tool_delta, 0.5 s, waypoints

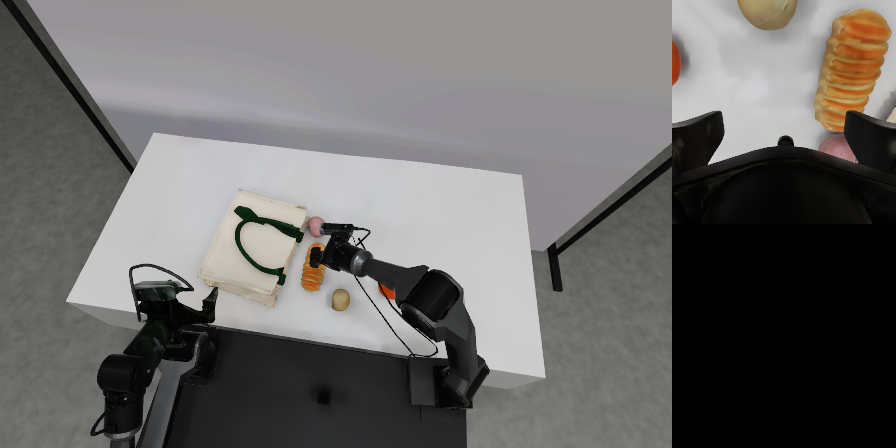R 31 965 424, 7 95 31, -99 3 12, 99. L -300 795 279, 14 54 83, -99 1 16, 99. Camera 1086, 2 87 49, 100 -2 0

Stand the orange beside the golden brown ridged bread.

R515346494499520500501 L500500500
